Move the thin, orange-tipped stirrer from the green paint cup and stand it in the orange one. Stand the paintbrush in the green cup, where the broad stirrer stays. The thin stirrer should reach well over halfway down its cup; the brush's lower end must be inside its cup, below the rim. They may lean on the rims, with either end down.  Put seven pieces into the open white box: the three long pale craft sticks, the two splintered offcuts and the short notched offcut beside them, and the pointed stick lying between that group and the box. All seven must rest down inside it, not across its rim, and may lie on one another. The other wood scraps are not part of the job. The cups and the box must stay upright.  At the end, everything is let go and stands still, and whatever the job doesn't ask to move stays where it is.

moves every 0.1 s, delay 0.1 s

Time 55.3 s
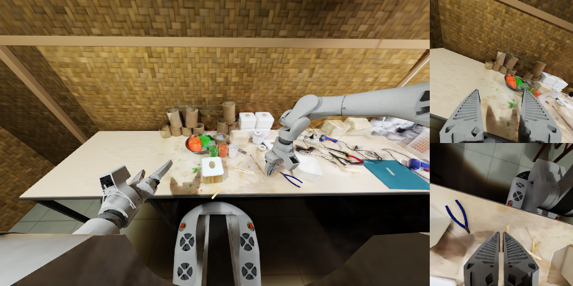C541 R577646350500600499404500471008e619528295 L439604331498539592594469516119e458558170 E500542

Re502504498
hold
R502501498
hold
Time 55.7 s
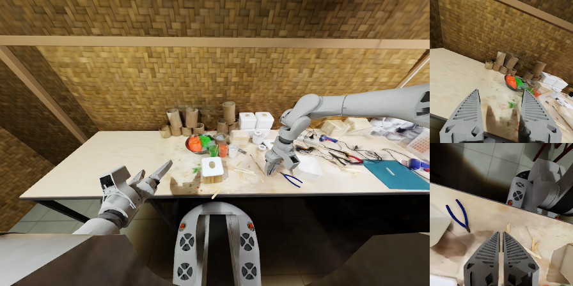C541 R577645350500600500404500471008e619529295 L439604331498539592594469516119e458558170 E500542

hold
hold
hold
hold
hold
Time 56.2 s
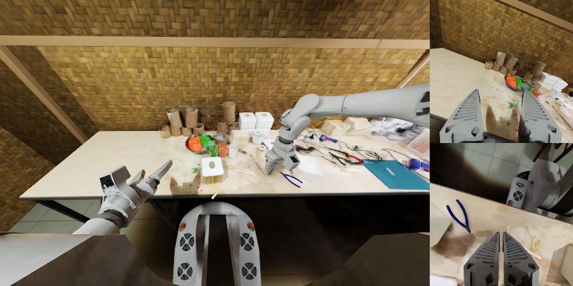C541 R577645350500600499404500471008e619529295 L439604331498539592594469516119e458558170 E500542

hold
R496505499
R493509499
R486517499501500501509
R482522498501499501509
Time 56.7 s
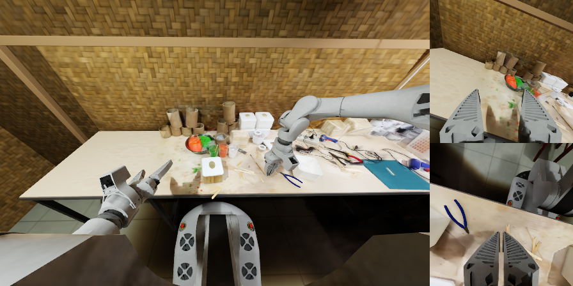C541 R576648350500600500404500471010e618530295 L439604331498539592594469516119e458558170 E500542

R485519497500499500505
R489513498
R495506500
R497503500
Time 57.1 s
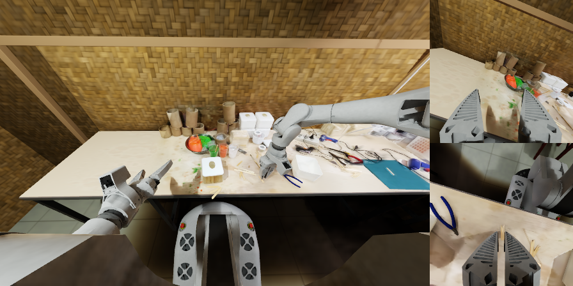C541 R571654349500600500405500470016e617533297 L439604331498539592594469516119e458558170 E500542

R498501500
R498501500
R498501500
R498501500
R498501499
hold
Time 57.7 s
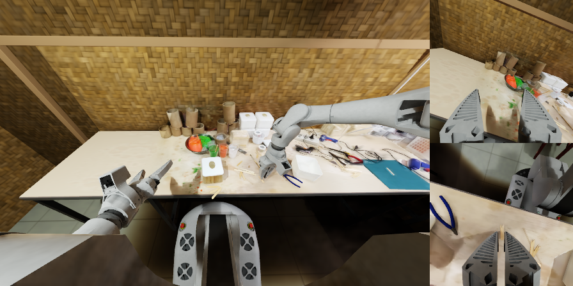C541 R571654349500600500405500470016e616533297 L439604331498539592594469516119e458558170 E500542

hold
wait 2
R500505500
R501509500
R501509501
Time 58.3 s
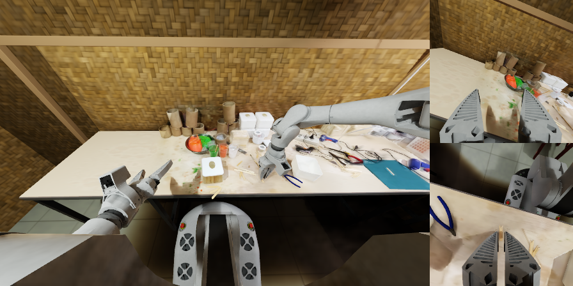C541 R570655349500600500404500470016e616533297 L439604331498539592594469516119e458558170 E500542

R502507501
R502505502
R502504502
R501502502
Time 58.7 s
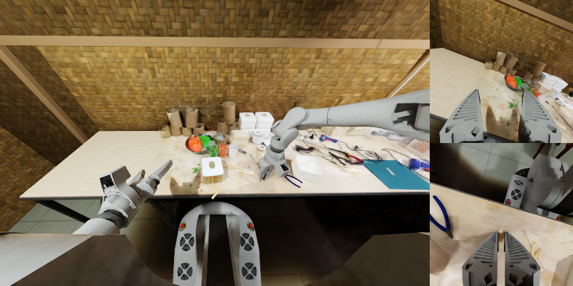C541 R570657349500600500404500471016e616534297 L439604331498539592594469516119e458558170 E500542

R501502501
R502502501
R502502501
R502501502
R502501502
R502501502500500500493
R501501501500500500493
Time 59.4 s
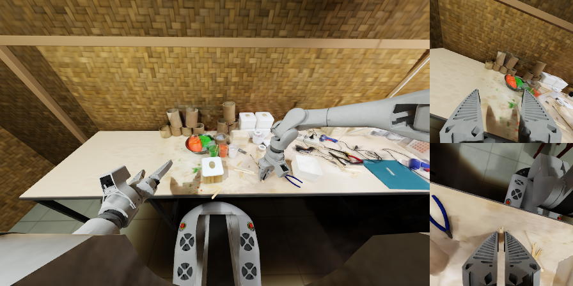C541 R570658349500600500404500471015e616534297 L439604331498539592594469516119e458558170 E500542

hold
hold
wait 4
R500494500
R500489500
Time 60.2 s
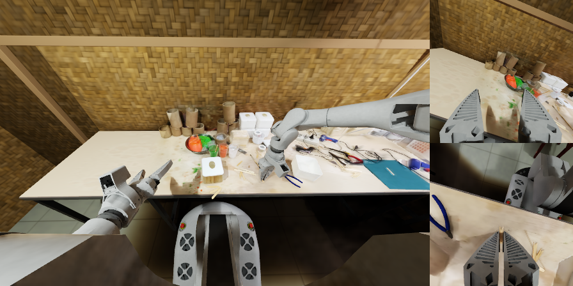C541 R571658349500600500404500470009e616534297 L439604331498539592594469516119e458558170 E500542

R503480501
R506474502
R514473504
R520475505
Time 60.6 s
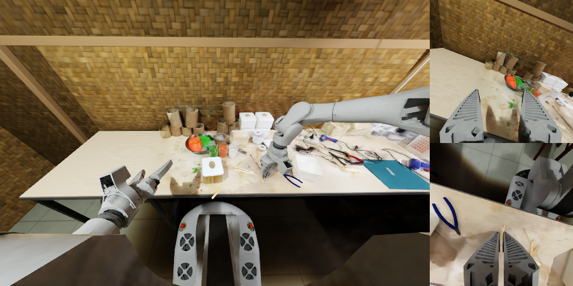C541 R574650349501600499405500470009e618531296 L439604331498539592594469516119e458558170 E500542

R513484505
R505493505
R500497503
R500498502
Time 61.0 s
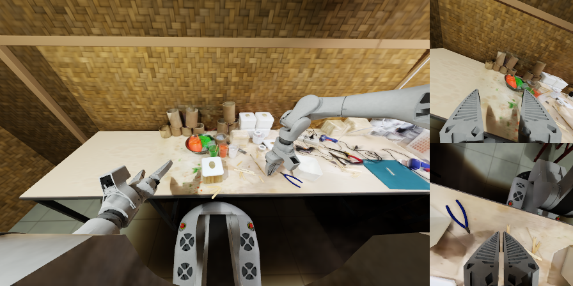C541 R577646350500600500404500470009e619529295 L439604331498539592594469516119e458558170 E500542

R500498502
R500498502
R500498502
hold
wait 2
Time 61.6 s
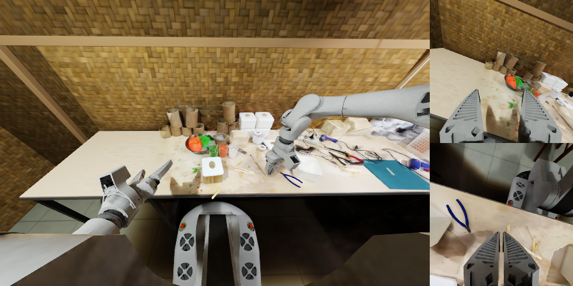C541 R577646350500600500404500470009e619530295 L439604331498539592594469516119e458558170 E500542

hold
R496505499
R493509499
R487517497499501500508
R483523496499501499508
R485520495499500500505
R489515494
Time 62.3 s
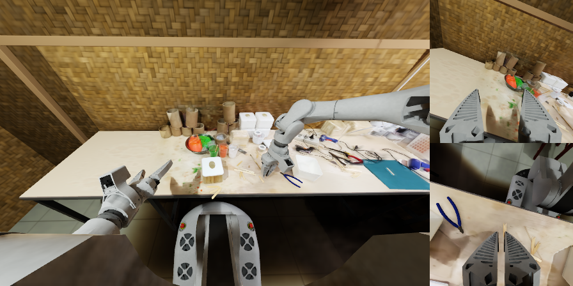C541 R572651350500600500404500471015e617531297 L439604331498539592594469516119e458558170 E500542

R495508497
R499505499
R500503499
R500503499
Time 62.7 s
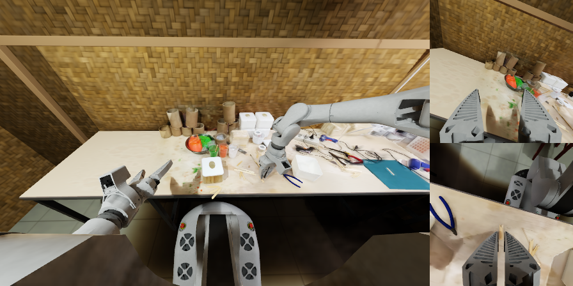C541 R570653349500600499404500471016e616532298 L439604331498539592594469516119e458558170 E500542

R500502499
R500502499
R500502499
R500502499
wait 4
R501501500500500499509
R501503501501500499509
R499504500500500500505
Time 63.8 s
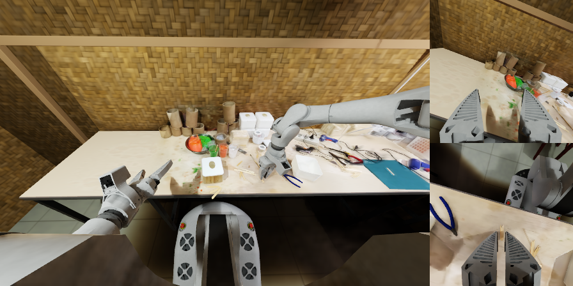C541 R571654349501600499404501471021e616533298 L439604331498539592594469516119e458558170 E500542

R501504500
R501504500500500500493
R500504500500500500493
R500503500
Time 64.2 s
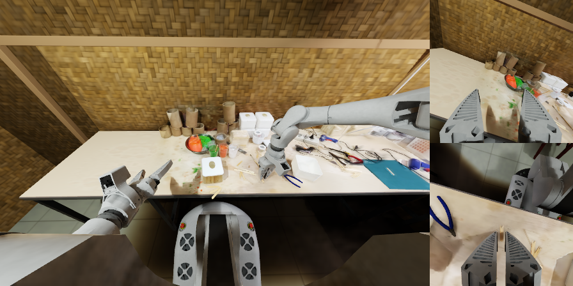C541 R571656349501600500404501471016e616533298 L439604331498539592594469516119e458558170 E500542

hold
R500502501
R500504501
R500504501
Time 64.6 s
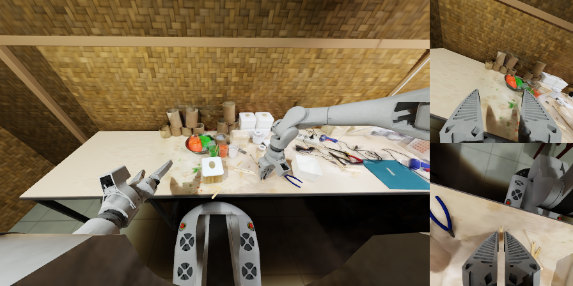C541 R571656349501600499404501471016e616534298 L439604331498539592594469516119e458558170 E500542

R501503501
R501502501
hold
R500501501
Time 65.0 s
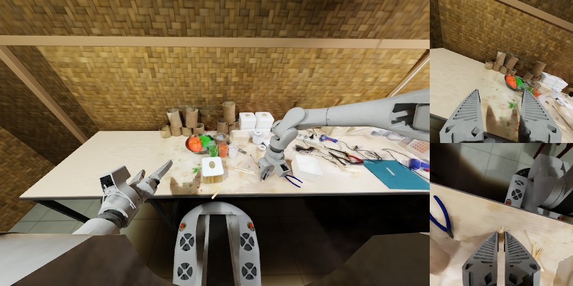C541 R571658349501600500404501471016e616534298 L439604331498539592594469516119e458558170 E500542

R500501501
hold
R500501500
hold
hold
hold
hold
R500501500
R500502500
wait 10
R500501500500500500493
R500501500500500500493
hold
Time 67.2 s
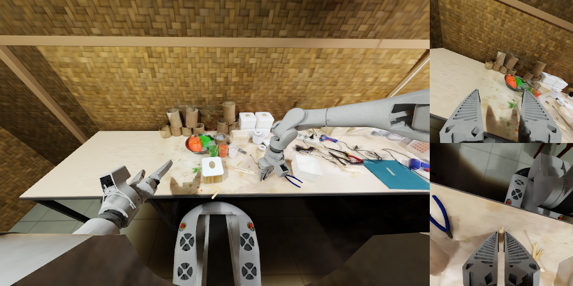C541 R571658349501600500404500471012e615534298 L439604331498539592594469516119e458558170 E500542

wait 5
R500495500
R500489500
R503480500
R507474500
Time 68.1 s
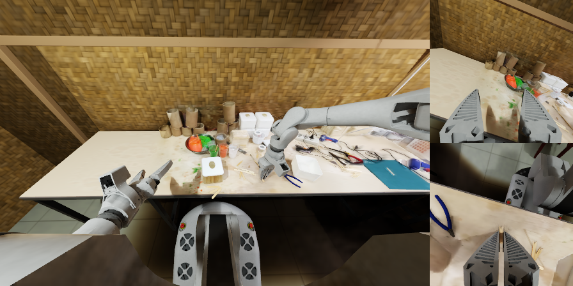C541 R571656349501600500404501471009e616533297 L439604331498539592594469516119e458558170 E500542

R515474503
R521475504
R514484503
R505493504
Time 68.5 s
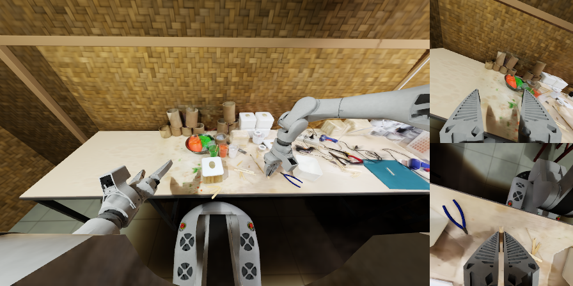C541 R576647349501600499404501471009e618530295 L439604331498539592594469516119e458558170 E500542

R500497502
R500497502
R500498501
R499498502
R500498501
hold
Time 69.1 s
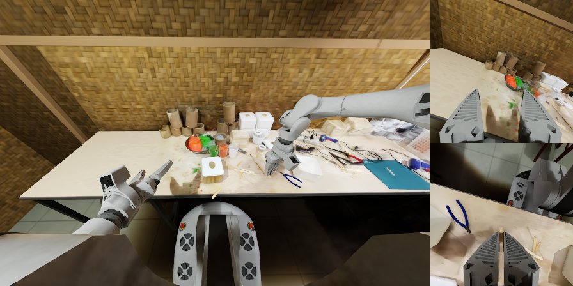C541 R577646350501600500404501471009e619529295 L439604331498539592594469516119e458558170 E500542

hold
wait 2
R504498501
R509496502
R522490505
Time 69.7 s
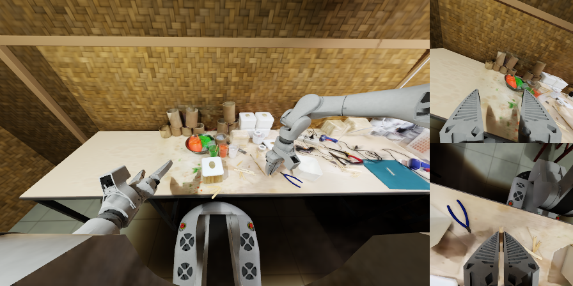C541 R578645350501600499404500471009e619529294 L439604331498539592594469516119e458558170 E500542

R532485507
R546480510
R556478512
R564480512
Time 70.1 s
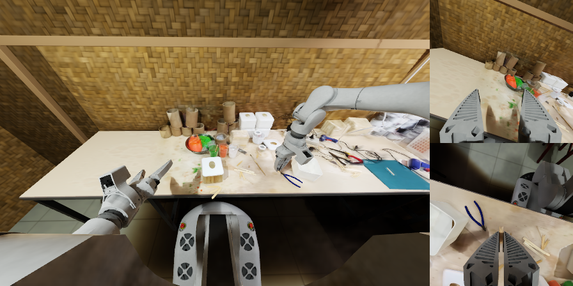C541 R592639354501600500405501470009e621527292 L439604331498539592594469516119e458558170 E500542

R567483511
R567491510
R565495511e500489501
R559500511e498489504
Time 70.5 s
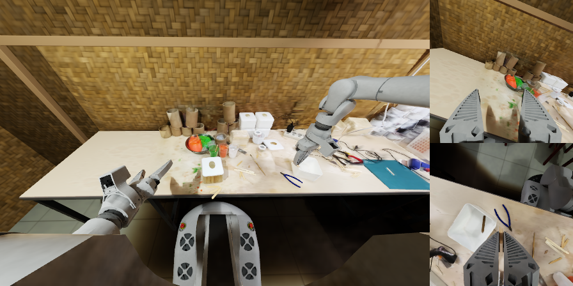C541 R619634358501600499404501471009e623526290 L439604331498539592594469516119e458558170 E500542

R552494522
R540505517
R532515511
R518531504
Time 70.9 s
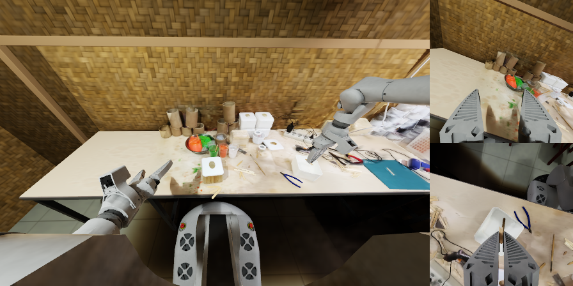C541 R640635364500600500404500472009e621526293 L439604331498539592594469516119e458558170 E500542

R509542501
R501542499
R499537499
R498526499
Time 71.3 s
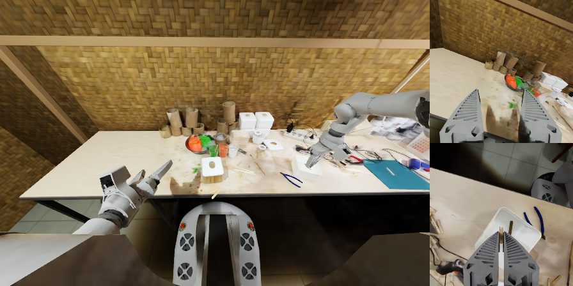C541 R643648364501600500404501471009e618532295 L439604331498539592594469516119e458558170 E500542

R498518499
R498509501500499501518
R498505502500499501518
R499502501500500500511
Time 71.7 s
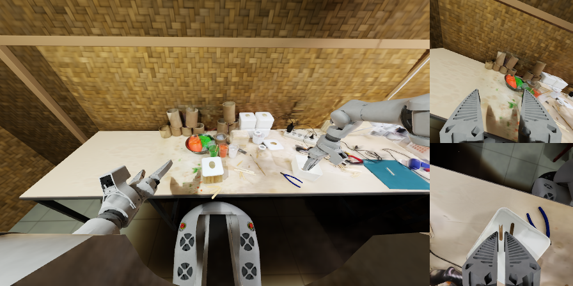C541 R642653364500600500404500471021e617536296 L439604331498539592594469516119e458558170 E500542

R500502500
hold
hold
hold
